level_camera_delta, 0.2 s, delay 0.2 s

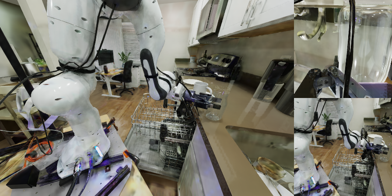R 345 218 378, 79 -2 -61, 61 1 79, 74. Camera 304, 0 45 89, 100 0 0

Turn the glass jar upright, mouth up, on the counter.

R498500499501499502515
